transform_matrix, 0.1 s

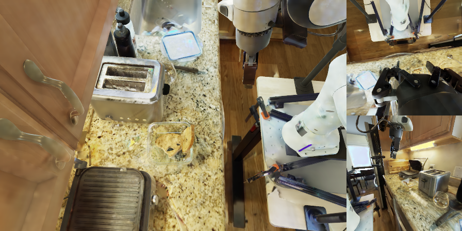R 318 3 338, -22 8 -97, 14 99 5, 87. Camera 494 400 828, 4 -46 -89, -100 -9 0
matrix: -0.965 0.138 -0.224 0.318 0.124 0.989 0.077 0.003 0.232 0.046 -0.972 0.338; gripper: 0.087

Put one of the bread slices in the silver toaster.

matrix: -0.959 0.192 -0.207 0.323 0.172 0.979 0.108 0.003 0.224 0.068 -0.972 0.330; gripper: 0.079
